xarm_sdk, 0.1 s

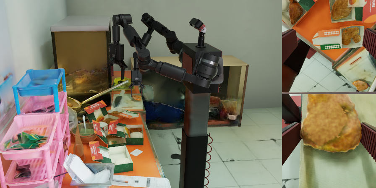R 320 -400 38, 4 50 -87, 100 -6 0, 76. L 483 58 341, 0 -1 -100, 70 -72 1, 85. Camera 508 1778 859, -10 -93 -34, -99 10 0
right.set_servo_cartesian([319.8, -399.6, 38.4, 179.7, -29.9, 86.4])
right.set_gripper_position(752)
left.set_servo_cartesian([483.2, 57.7, 341.2, 179.6, 0.2, 44.2])
left.set_gripper_position(845)

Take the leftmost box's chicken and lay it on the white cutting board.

right.set_servo_cartesian([319.0, -398.9, 35.4, 179.9, -30.0, 86.5])
right.set_gripper_position(714)
left.set_servo_cartesian([482.6, 58.0, 337.7, 179.8, -0.3, 44.6])
left.set_gripper_position(850)
